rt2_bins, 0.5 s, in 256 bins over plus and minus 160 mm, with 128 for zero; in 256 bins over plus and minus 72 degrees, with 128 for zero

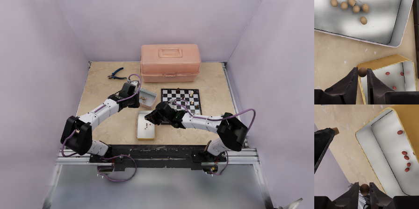R 211 61 114, 46 58 -67, -45 -50 -74, 14. L 307 129 103, 54 -28 -79, -19 -96 21, 13. Camera -161 12 962, 48 -1 -88, -1 -100 1

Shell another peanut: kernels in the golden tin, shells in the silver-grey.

0 117 137 113 80 82 196 223 188 138 100 133 129 135 227
